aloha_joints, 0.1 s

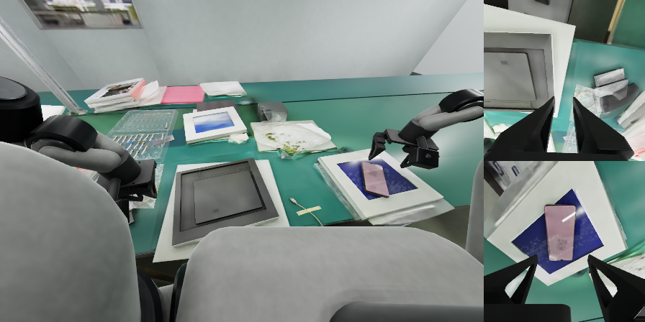R joints -49 93 -40 -99 -22 -69 -63, 380 -411 118, 0 -1 -100, 41 91 -1, 85. L joints -80 112 -77 -133 -33 -59 -54, 248 298 128, 3 0 -100, -26 97 0, 30. Torso joints 429. Base. Camera 62 60 447, 69 0 -72, 0 -100 0
[-1.392, 1.948, -1.351, -2.316, -0.576, -1.024, -0.948, 0.33, -0.851, 1.630, -0.702, -1.734, -0.387, -1.199, -1.102, 0.94, 0.429, 0.000, 0.000, 0.000]

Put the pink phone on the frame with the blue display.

done
